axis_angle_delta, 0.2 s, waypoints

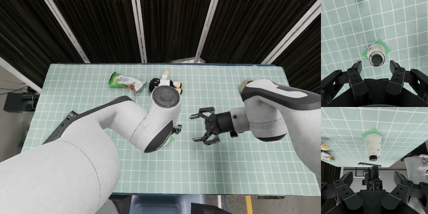R 379 -86 169, -15 86 -49, -99 -17 0, 85. L 363 34 143, 1 1 -100, -9 -100 -1, 60. Camera 167 24 852, 39 4 -92, 12 -99 0

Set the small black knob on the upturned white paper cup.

right position: 0.0 0.0 0.0; gripper: 8.5
left position: -0.5 -0.3 5.3; rotation: -0.46 0.66 -0.59 1.2; gripper: 6.0
